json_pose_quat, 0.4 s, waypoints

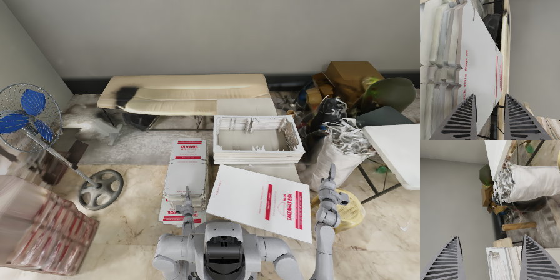R 432 -652 263, 86 -44 -26, -23 12 -97, 115. L 512 269 -191, 95 14 -28, 27 4 96, 55. Camera -115 25 1262, 63 3 -78, 2 -100 -3
{"right": {"position": [0.432, -0.652, 0.263], "rotation": [0.320, -0.414, 0.676, -0.519], "gripper": 0.115}, "left": {"position": [0.512, 0.269, -0.191], "rotation": [0.393, 0.525, 0.603, 0.455], "gripper": 0.055}}

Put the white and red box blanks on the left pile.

{"right": {"gripper": 0.117}, "left": {"position": [0.508, 0.269, -0.198], "rotation": [0.388, 0.527, 0.607, 0.451], "gripper": 0.054}}
